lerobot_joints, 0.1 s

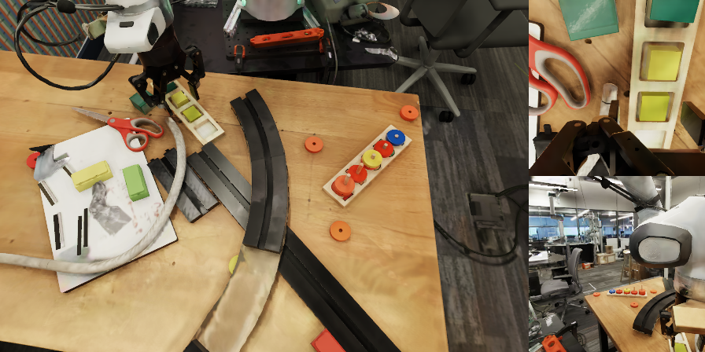R joints 9 8 -36 -152 37 158 -99, 376 -207 42, 12 9 -99, -60 80 0, 57. Camera 805 -63 535, -45 3 -89, 5 100 0
{"j1.pos": 8.6, "j2.pos": 7.8, "j3.pos": -36.2, "j4.pos": -151.6, "j5.pos": 37.3, "j6.pos": 158.0, "j7.pos": -99.3, "grip.pos": 68}

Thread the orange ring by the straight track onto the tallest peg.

{"j1.pos": 8.3, "j2.pos": -3.8, "j3.pos": -41.3, "j4.pos": -151.4, "j5.pos": 15.0, "j6.pos": 151.5, "j7.pos": -82.2, "grip.pos": 68}
